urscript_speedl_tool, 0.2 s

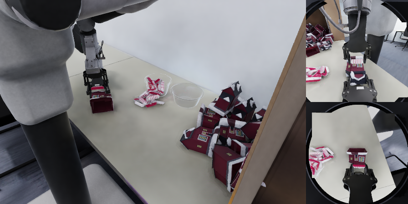R -223 424 732, 1 100 0, -98 1 -22, 52. L -234 490 768, 21 37 -91, -98 0 -22, 60. Camera 522, 1 56 83, 100 -2 0

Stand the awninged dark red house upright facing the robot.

speedl(in_tool([0.000, 0.004, 0.001, -0.02, 0.01, 0.04]), a=5) # right
rq_move(109) # right
speedl(in_tool([0.000, 0.000, 0.000, 0.00, 0.00, 0.00]), a=5) # left
rq_move(86) # left
